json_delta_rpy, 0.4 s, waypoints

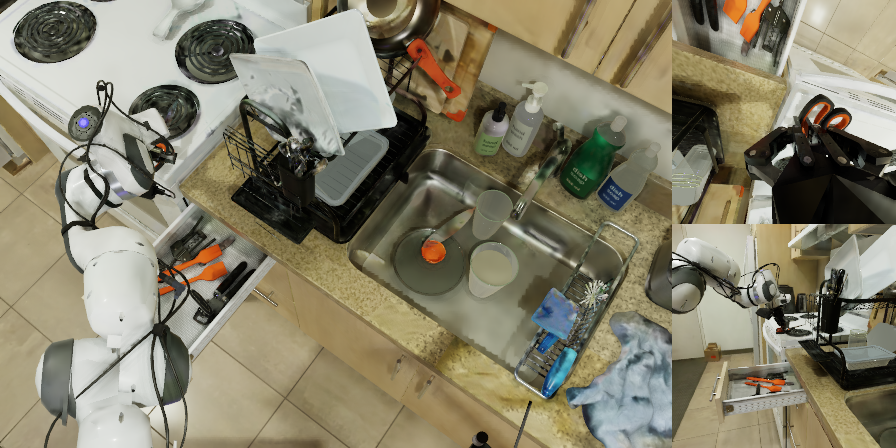R 861 60 102, 36 -11 -92, 30 95 1, 13. Camera 112 -353 1273, 44 1 -90, -1 -100 -1

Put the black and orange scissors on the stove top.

{"arm": {"position": {"x": 29.7, "y": 0.6, "z": -33.5}, "rotation": {"roll": -1.0, "pitch": -1.4, "yaw": 0.4}, "grip": 0.00}}
